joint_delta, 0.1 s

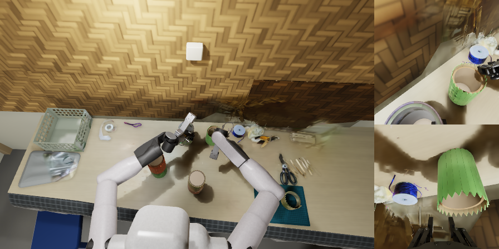R joints 70 40 -78 -78 -54 -25 67, 610 -255 159, 54 -19 -82, 35 94 1, 25. L joints -63 15 72 -74 -76 44 20, 593 -75 169, 55 -44 -71, -63 -78 0, 10. Camera 52 -47 1259, 48 0 -88, 3 -100 2

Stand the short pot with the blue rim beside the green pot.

R500500500500500500500501 L494460514550516486479490
